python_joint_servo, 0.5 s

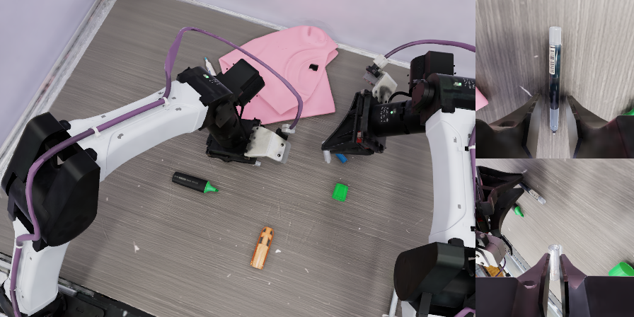R joints 11 153 152 -82 -46 4, 456 -88 96, -6 73 -69, 15 -67 -72, 11. L joints -25 128 101 -53 17 62, 404 95 16, 2 -34 -94, -100 -4 -1, 26. Camera 148 -16 740, 32 12 -94, 34 -94 -1
right.servo_j([0.194, 2.675, 2.662, -1.436, -0.801, 0.074])
right.gripper.move(0.011)
left.servo_j([-0.430, 2.240, 1.765, -0.923, 0.302, 1.076])
left.gripper.move(0.026)

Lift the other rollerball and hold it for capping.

right.gripper.move(0.000)
left.servo_j([-0.433, 2.240, 1.765, -0.918, 0.302, 1.075])
left.gripper.move(0.000)
